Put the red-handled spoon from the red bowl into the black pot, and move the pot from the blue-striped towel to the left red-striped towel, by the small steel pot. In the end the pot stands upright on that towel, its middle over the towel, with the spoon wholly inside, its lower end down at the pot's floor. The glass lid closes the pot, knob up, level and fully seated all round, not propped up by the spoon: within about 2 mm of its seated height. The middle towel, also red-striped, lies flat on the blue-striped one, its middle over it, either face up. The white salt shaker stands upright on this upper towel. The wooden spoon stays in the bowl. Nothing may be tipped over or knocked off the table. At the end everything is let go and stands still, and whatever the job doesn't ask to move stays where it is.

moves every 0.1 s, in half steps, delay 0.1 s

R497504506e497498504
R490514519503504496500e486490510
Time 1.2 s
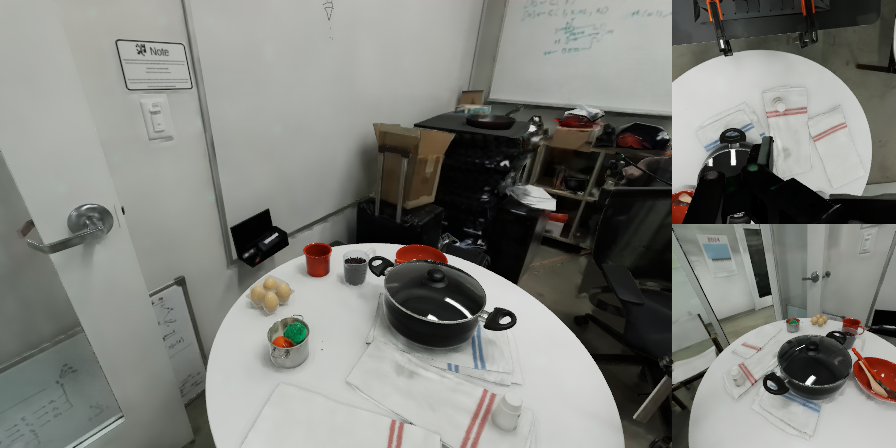C527 R614498332492598482435481427089e705438261

R480530541507510493500e471478523
R469552567512518488500e450464537
R459574590516524481500e429452554
R449596606519526477500e405444572
R439618619523528476500e384442588
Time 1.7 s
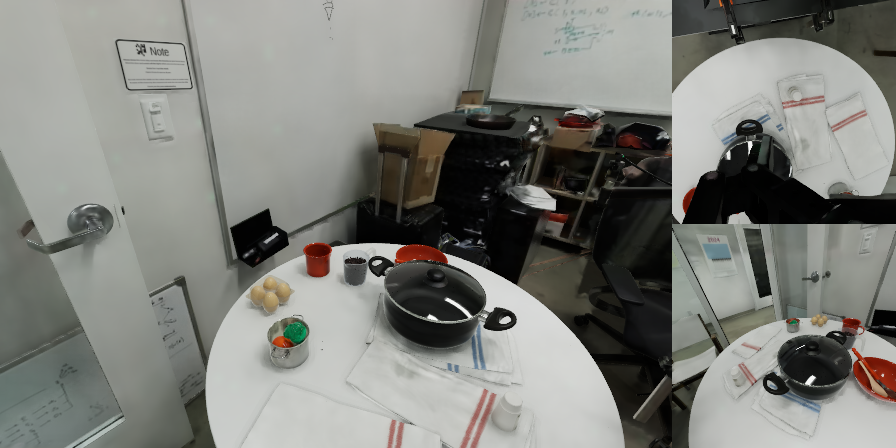C527 R610506341495599488428488431089e699435265

R432638624525526474500e365446601
R426658622527524475500e348454614
R424676614527522477500e337468622
R420692601526518480500e327486628
R419708583523512486500e320506633
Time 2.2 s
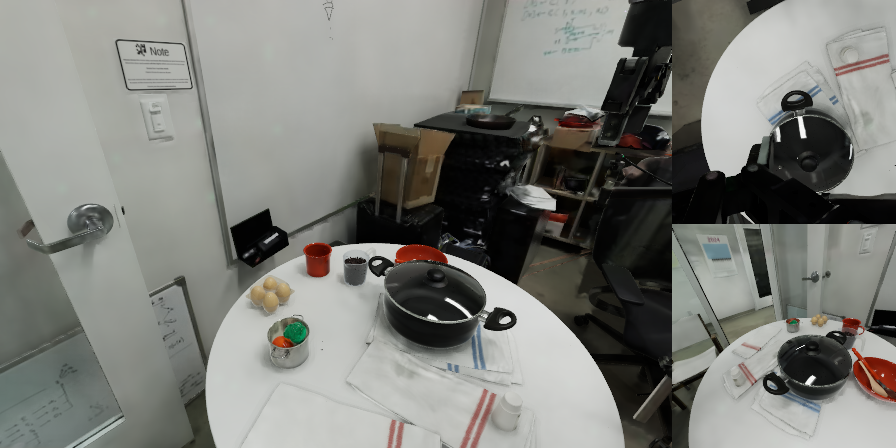C527 R598533362507600505419509442089e676427283

R419720560520508490500e318526633
R425730533515506495500e321548631
R431736507508504500500e327568628
R441734481501502504500e337586620
R449728456496500509500e349600610
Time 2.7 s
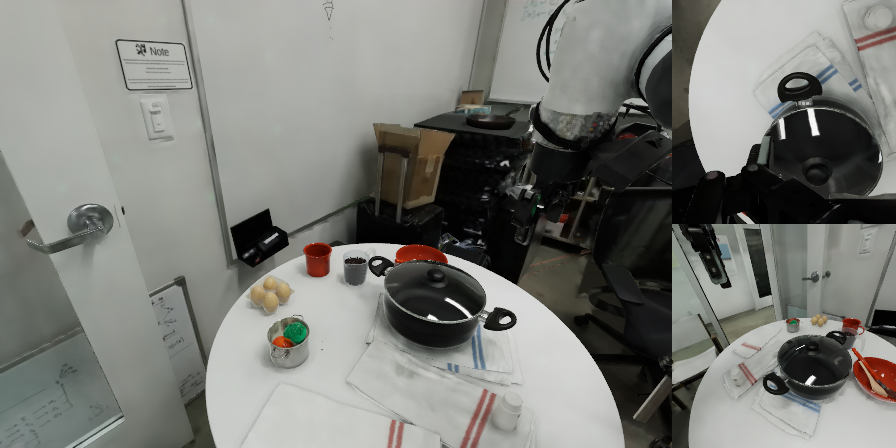C527 R586574368511598515418518446089e646432304

R458716433492500511500e363608598
R469698417488502512500e380612585
R479676408484504511500e399610573
R484648410484504511500e418604560
R489620419484504511500e436590547
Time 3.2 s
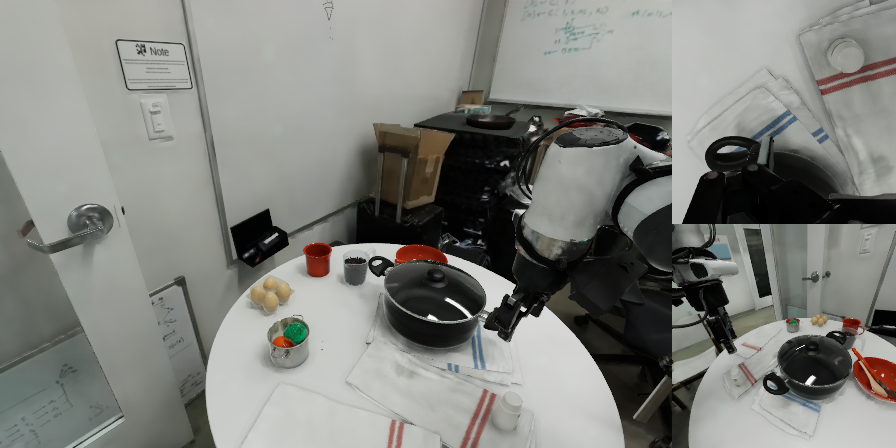C527 R582612352505600508417508445089e623449321

R492588435486506510500e453572536
R491558460491504506500e469550523
R489530482497504506500e485528514
R486510497
R487500506
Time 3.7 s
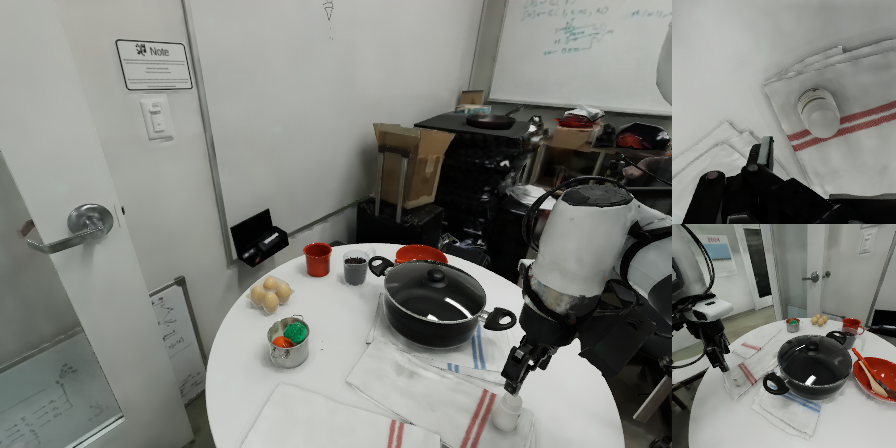C527 R582627340501600500416501445089e615461326

R492496511
R494498511
R496498509
R497498507
R499498506
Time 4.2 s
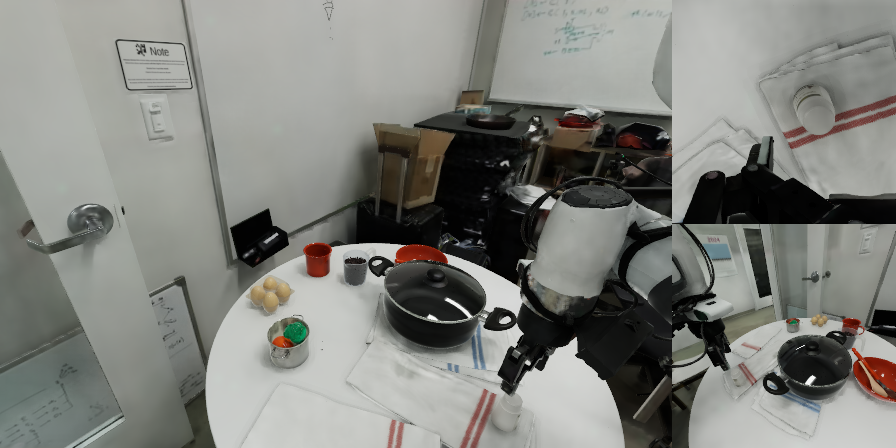C527 R581627341500600500416500446089e615461327

R500500502
hold
hold
hold
R502524498498500500490
R504546499498500500490
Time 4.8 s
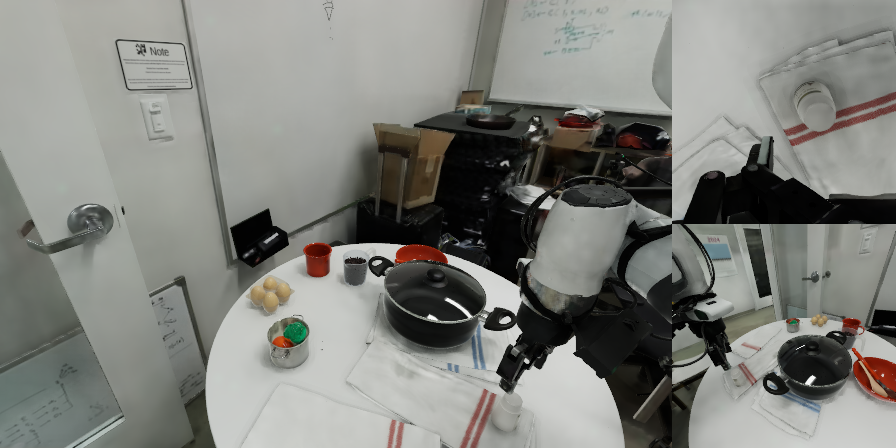C527 R581627341500600500416500446088e615462327

R504572499498500500484
R504588501500500500493
R500574500500498498494
R496570499
R492562500
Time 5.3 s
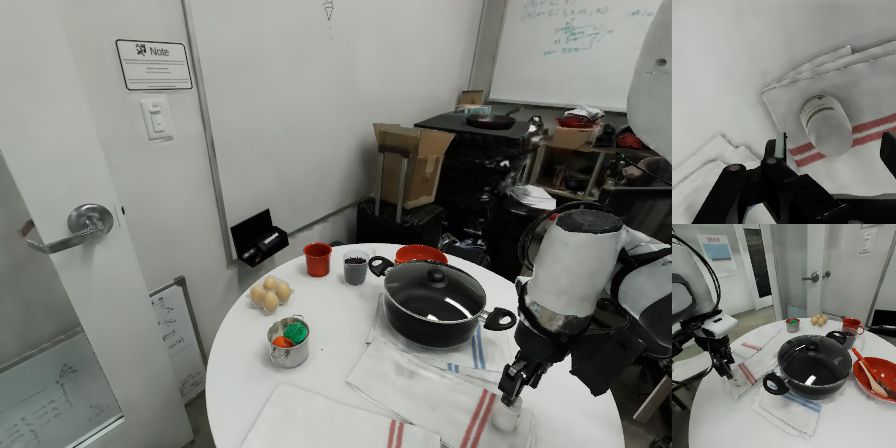C527 R583637341500600499415499447071e610471329

R491554504
R493544503
R493538503
R493534503
R493530503
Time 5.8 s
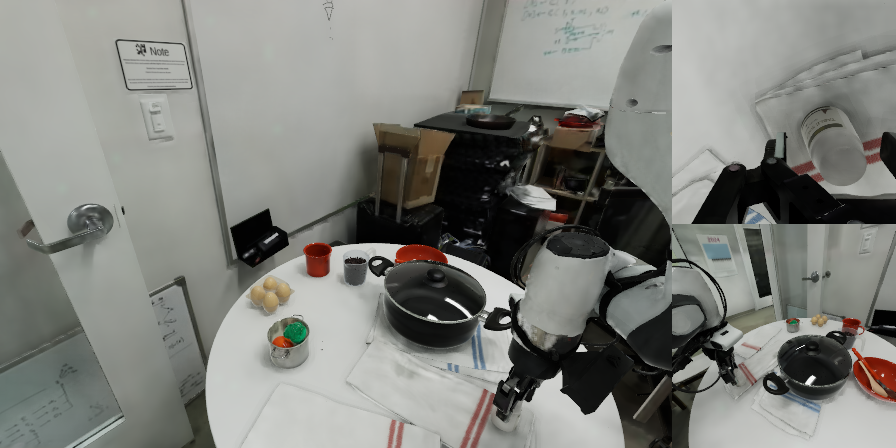C527 R582646341500600499416499446071e606479330

R495528503
R495526503
R495524503
R495524503
R495518503
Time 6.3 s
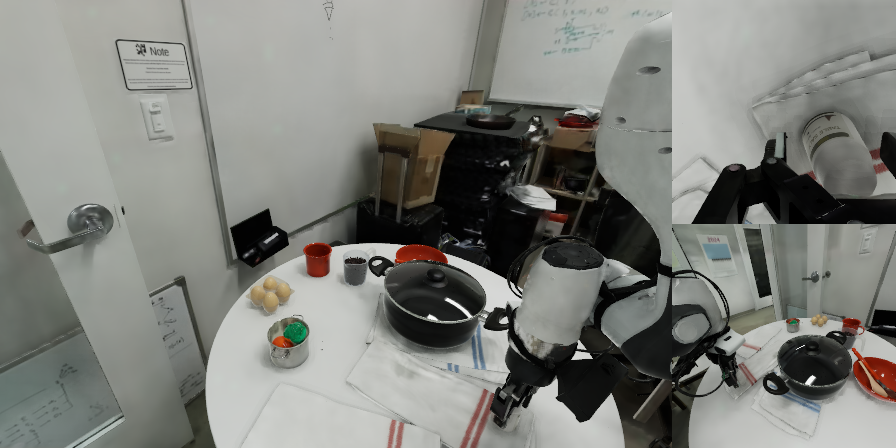C527 R582650341500600499416499446071e604483330

R496512501
R496508501
R496504501
R497504504
R497504504
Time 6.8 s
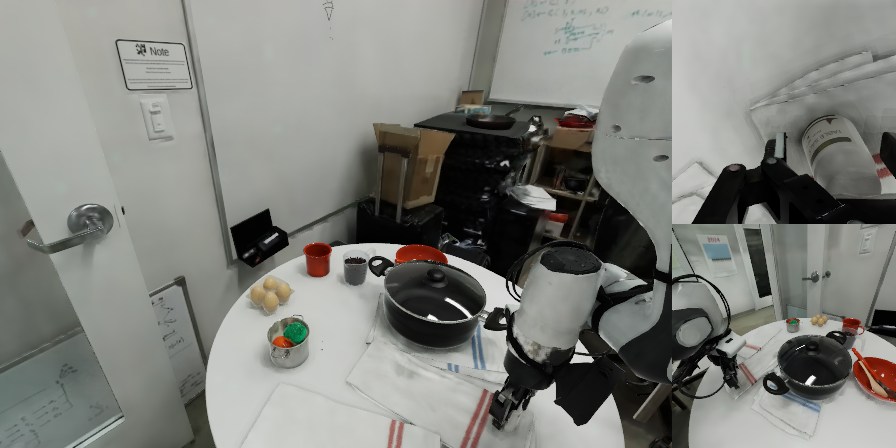C527 R582651341500600499416499446071e604485330

hold
hold
hold
hold
hold
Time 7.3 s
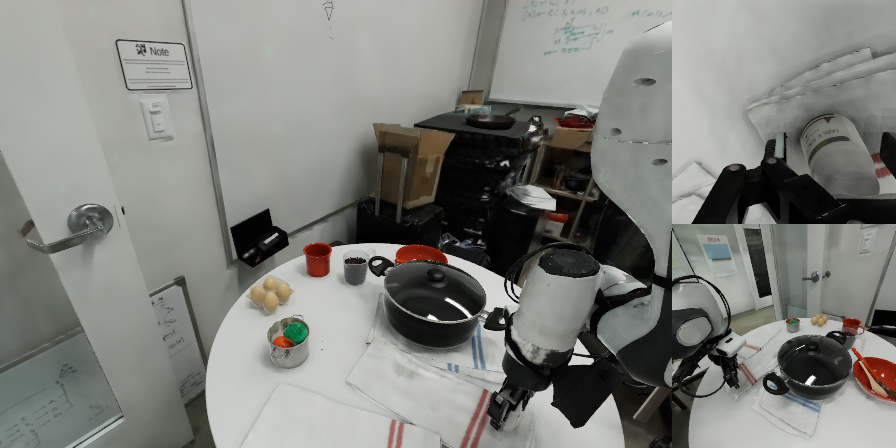C527 R581652341501600500415500447071e602485329

hold
hold
hold
hold
R500498498500500500460
R500498498500500500460
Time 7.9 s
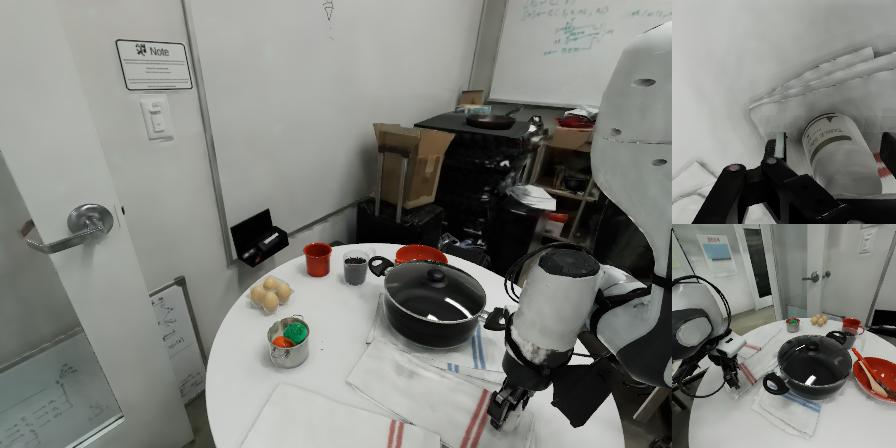C527 R582652341501600500415500447070e602485329

R500498498500500500460
R500498498500500500460
R500498498500500500460
R500498498500500500461
R502498498500500500461
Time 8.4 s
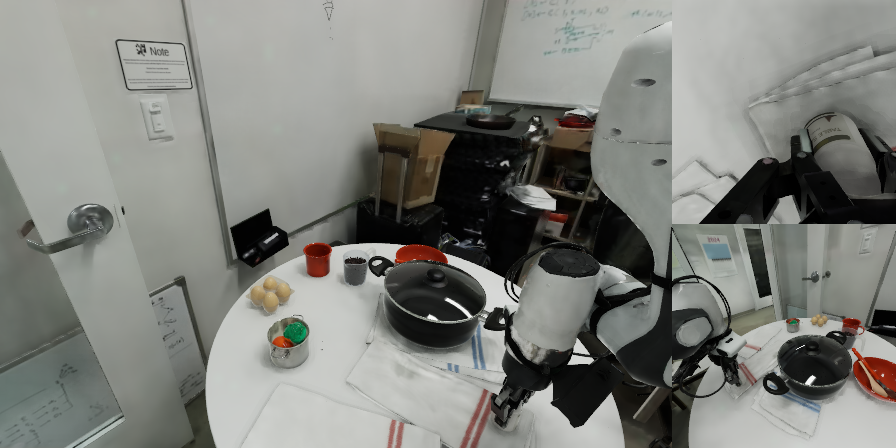C527 R581652341500600500416500446039e602485329

R502498498500500500461
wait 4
R502470498
R502440500
R502392500
R502352502
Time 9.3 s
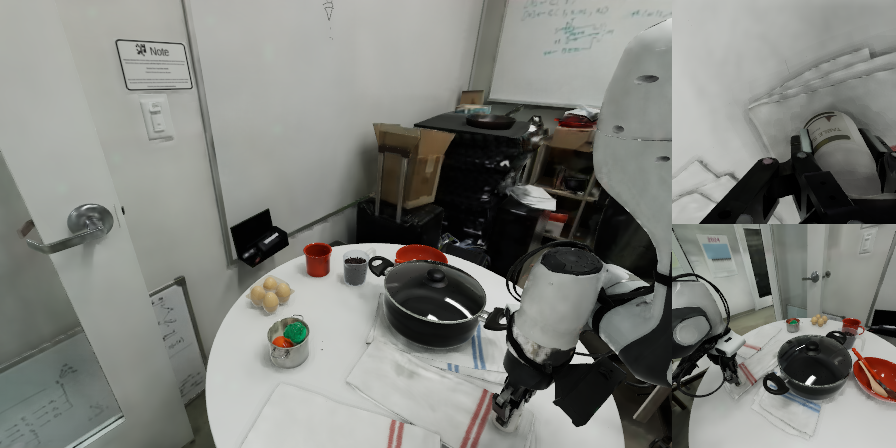C527 R581650341500600500415500447039e604482328

R507324505
R513358505
R521354510
R529374530499504496490
R532384549499508496490
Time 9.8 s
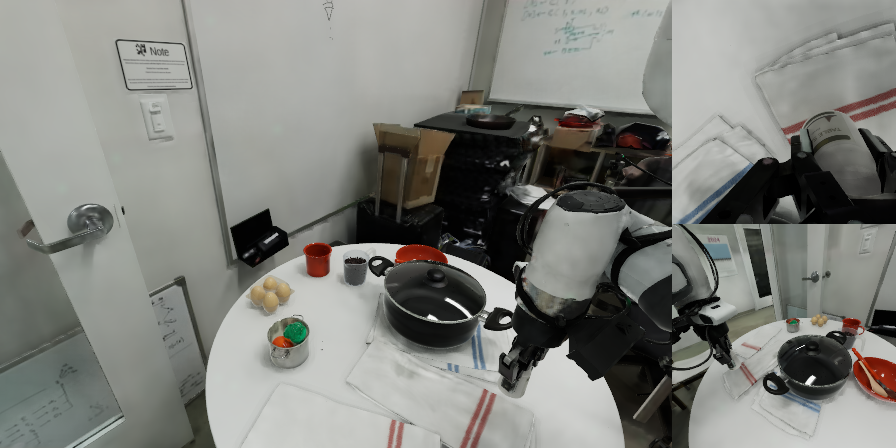C527 R580627342499600500415499447039e615462328

R537410572501518496490
R539434585501524496490
R538464589501526496490
R533482586498526498490
R528494589498524498490
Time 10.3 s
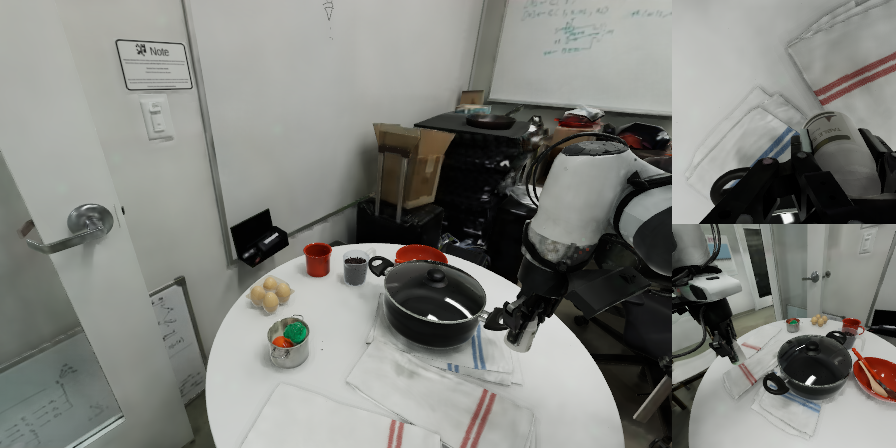C527 R586615356499600500409499459039e630452332

R523500594498524498490
R518506597498524498490
R516512599498524498490
R514516598498524498490
R514516598498524498490
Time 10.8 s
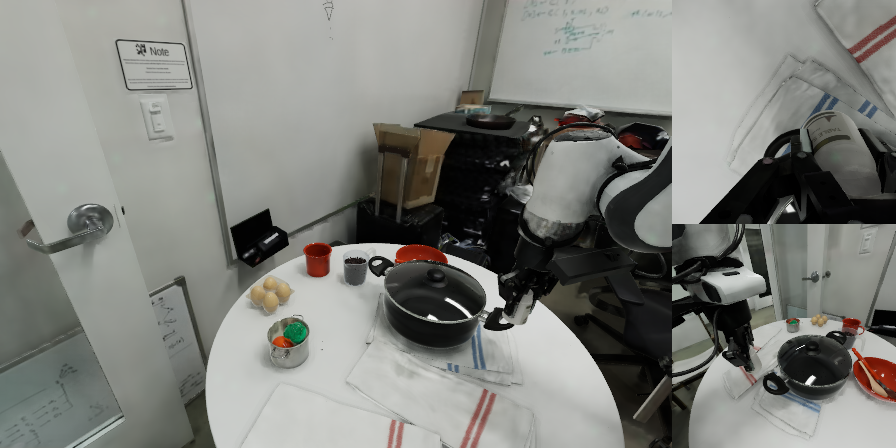C527 R592615372499600501403499474039e637453338

R514516600498526498490
R514516600498526498490
R513516602498524500490
R514518600496524499490
R515518603496524499490
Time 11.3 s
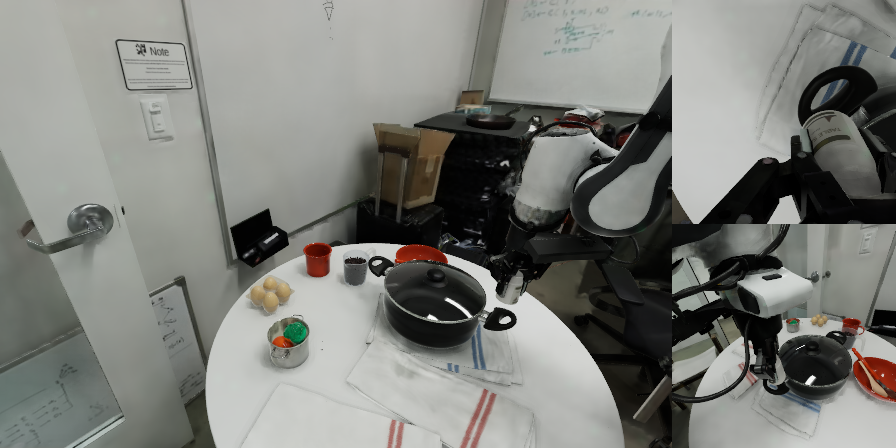C527 R596617389500600501401500490039e640458344

R515518603496526499490
R513518602496526499490
R513518602496526499490
R513518602496526499490
R513518604498526500490
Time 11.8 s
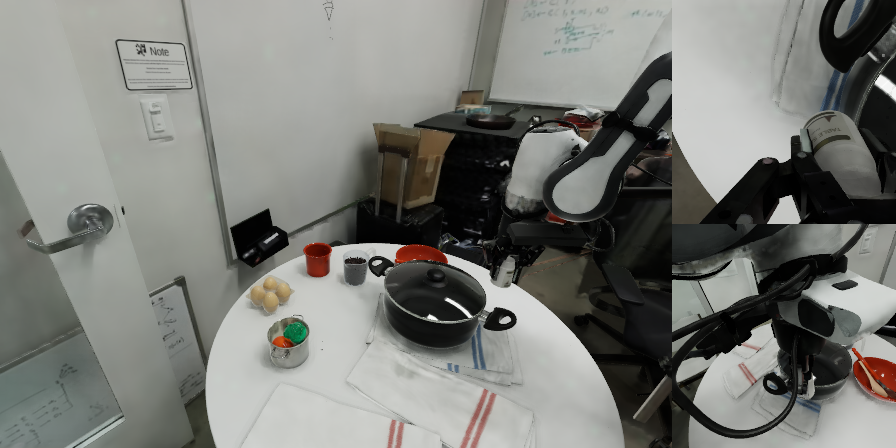C527 R601619406500600501400500506039e644464350

R515522603498526500490
R515526603496528499490
R516540599496530499490
R516550597496532499490
R513570584498526500490
